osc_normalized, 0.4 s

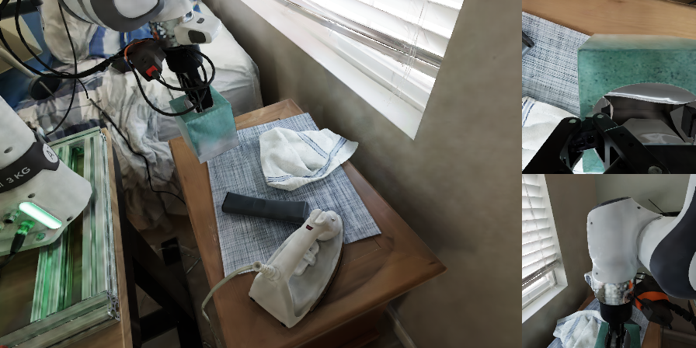R 334 117 161, 0 0 -100, -16 99 0, 62. Camera 273 -488 551, 19 65 -74, 91 -40 -12

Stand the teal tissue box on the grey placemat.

[-0.001, -0.001, -0.145, 0.000, 0.000, 0.000, -0.42]
